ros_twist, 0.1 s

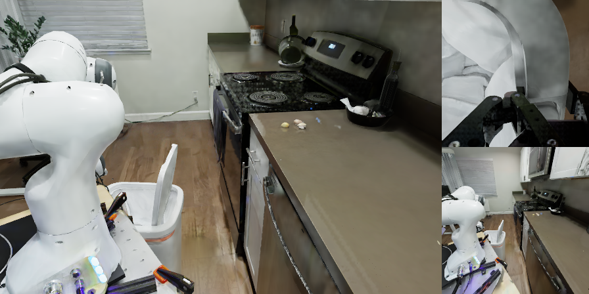R 116 557 -359, -1 0 -100, -77 64 1, 43. Camera -30 -498 445, 55 69 -47, 78 -62 0

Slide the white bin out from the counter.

twist: {linear: {x: 0.000, y: 0.000, z: 0.000}, angular: {x: 0.00, y: 0.00, z: 0.00}}
gripper: {position: 0.011}
